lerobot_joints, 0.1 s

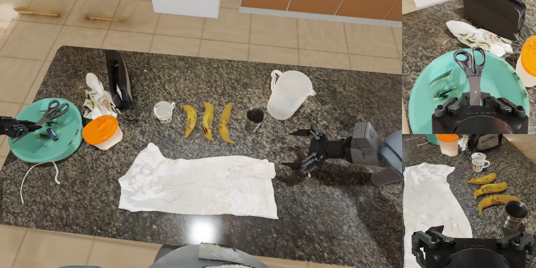R joints 31 5 -66 111 54 -22 -52, 411 -201 196, 21 68 -71, 96 -29 1, 103. L joints 122 -8 -92 -72 -38 30 62, 427 641 141, 49 -22 -84, -43 -90 -1, 20. Camera 122 31 886, 41 4 -91, 11 -99 0
{"right_j1.pos": 30.7, "right_j2.pos": 4.9, "right_j3.pos": -66.3, "right_j4.pos": 111.4, "right_j5.pos": 53.6, "right_j6.pos": -22.3, "right_j7.pos": -51.5, "right_grip.pos": 99, "left_j1.pos": 122.2, "left_j2.pos": -8.4, "left_j3.pos": -91.6, "left_j4.pos": -72.4, "left_j5.pos": -38.4, "left_j6.pos": 30.3, "left_j7.pos": 62.1, "left_grip.pos": 20}

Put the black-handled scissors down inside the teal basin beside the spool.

{"right_j1.pos": 30.6, "right_j2.pos": 4.7, "right_j3.pos": -66.4, "right_j4.pos": 111.5, "right_j5.pos": 53.5, "right_j6.pos": -22.3, "right_j7.pos": -51.6, "right_grip.pos": 100, "left_j1.pos": 123.8, "left_j2.pos": -7.9, "left_j3.pos": -83.6, "left_j4.pos": -72.3, "left_j5.pos": -48.7, "left_j6.pos": 30.4, "left_j7.pos": 49.3, "left_grip.pos": 1}
